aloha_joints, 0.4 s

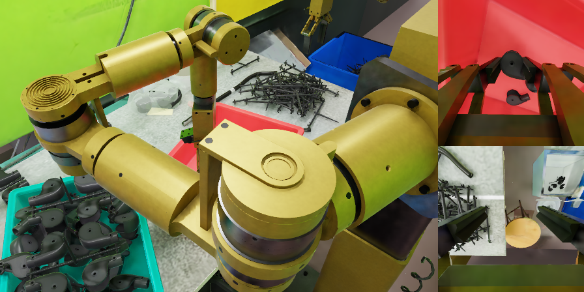R joints -35 37 74 -96 67 135 34, 424 -459 83, -2 1 -100, 2 -100 -1, 91. L joints -4 69 -4 -110 -97 95 -143, 317 219 46, -1 1 -100, 61 -79 -1, 39. Camera -78 635 670, 48 -56 -67, -76 -65 1
[-0.076, 1.208, -0.064, -1.926, -1.685, 1.657, -2.500, 0.42, -0.612, 0.652, 1.295, -1.672, 1.167, 2.358, 0.593, 1.00]

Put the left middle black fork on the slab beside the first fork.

[-0.322, 1.211, 0.031, -1.661, -1.881, 1.651, -2.187, 0.00, -0.612, 0.652, 1.295, -1.672, 1.167, 2.358, 0.593, 1.00]
